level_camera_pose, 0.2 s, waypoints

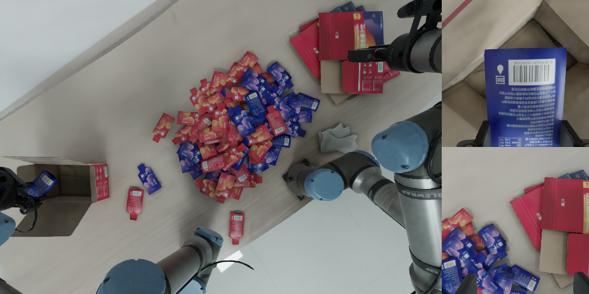R 384 560 281, -6 89 45, 99 0 13, 88. L -642 762 -115, 0 100 0, 75 0 -66, 65. Camera 999, 0 100 5, 100 0 0
R596640320494589545599500513088 L339691221500600500575500434065

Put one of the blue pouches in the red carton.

L339694222500600500575500433025
